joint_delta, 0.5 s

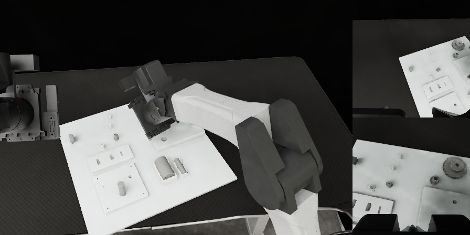R joints 33 121 98 -28 0 0, 445 33 73, 53 34 -78, 54 -84 0, 10. L joints 1 73 71 -41 1 1, 341 255 213, 74 0 -68, -1 -100 0, 74. Camera -114 1 711, 69 -4 -72, -6 -100 0

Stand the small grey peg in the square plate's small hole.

R589441445469499497490
